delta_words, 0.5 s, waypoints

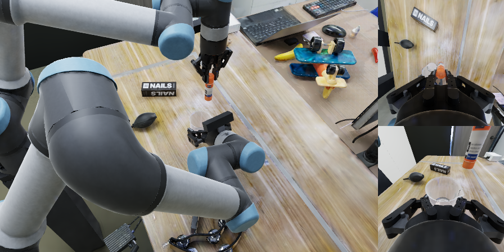R 37 806 622, -44 50 75, 86 1 51, 67. L 66 640 694, -1 100 0, 87 1 50, 24. Camera 866, 0 79 61, 100 0 0

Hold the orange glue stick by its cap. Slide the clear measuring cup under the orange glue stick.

R right 30 down 9 away 72 tipaway 0 close 40 L right 1 up 5 tipaway 0 close 24
